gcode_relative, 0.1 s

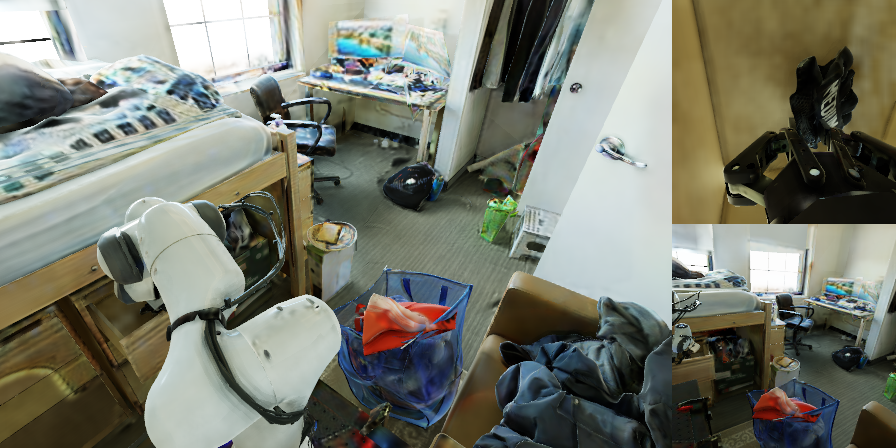R 194 716 597, 1 32 -95, 0 95 32, 35. Camera -141 -230 1526, 66 47 -59, 58 -81 0

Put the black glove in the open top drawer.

G91 G1 X0.0 Y0.0 Z0.0 A0.0 B0.0 C0.0 S5.8
